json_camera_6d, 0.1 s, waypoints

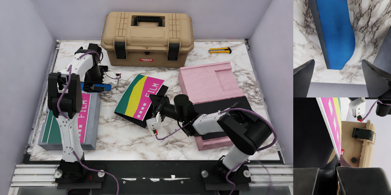R 23 3 961, -85 -25 46, -24 -59 -77, 2. L -276 -67 1089, 2 43 90, -5 90 -43, 84. Camera 960, 0 -49 -87
{"right": {"position": [0.023, 0.003, 0.961], "rotation": [-0.465, 0.767, -0.442, -0.238, -0.589, -0.772], "gripper": 0.002}, "left": {"position": [-0.276, -0.067, 1.089], "rotation": [0.999, 0.034, -0.033, -0.045, 0.904, -0.426], "gripper": 0.084}}

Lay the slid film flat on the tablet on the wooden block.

{"right": {"position": [0.029, 0.011, 0.975], "rotation": [-0.472, 0.767, -0.435, -0.252, -0.590, -0.767], "gripper": 0.000}, "left": {"position": [-0.278, -0.066, 1.093], "rotation": [0.998, 0.056, -0.030, -0.063, 0.901, -0.430], "gripper": 0.086}}
